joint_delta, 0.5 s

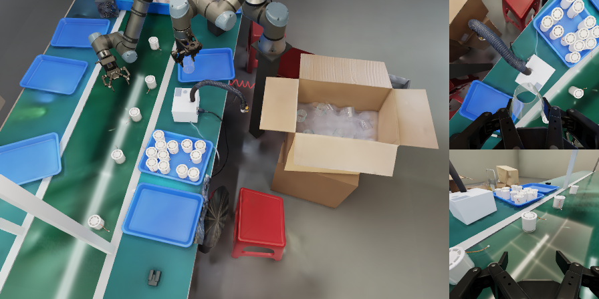R joints -94 -160 -77 -22 150 -77, 746 -186 75, 17 86 -49, 98 -19 0, 87. L joints -86 -95 -111 -64 90 -78, 496 129 350, 0 0 -100, 99 -15 0, 57. Camera 1072 1026 1466, -31 -35 -88, -74 67 0

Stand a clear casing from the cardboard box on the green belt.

L382239702559496397499
